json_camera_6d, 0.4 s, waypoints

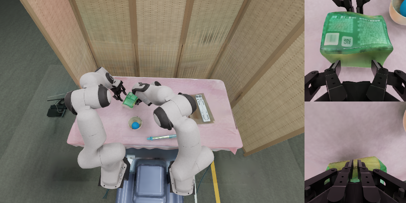R -136 9 1354, -55 39 74, -42 64 -65, 10. L -253 -39 1372, 47 61 63, -38 79 -48, 60. Camera 1248, 1 -52 -85
{"right": {"position": [-0.136, 0.009, 1.354], "rotation": [0.724, 0.664, 0.187, -0.419, 0.639, -0.645], "gripper": 0.010}, "left": {"position": [-0.253, -0.039, 1.372], "rotation": [0.796, 0.016, -0.605, -0.382, 0.789, -0.482], "gripper": 0.060}}

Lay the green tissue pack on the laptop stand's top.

{"right": {"position": [-0.078, 0.008, 1.351], "rotation": [0.736, 0.641, 0.217, -0.385, 0.660, -0.645], "gripper": 0.010}, "left": {"position": [-0.188, -0.034, 1.369], "rotation": [0.805, -0.016, -0.593, -0.347, 0.799, -0.491], "gripper": 0.060}}
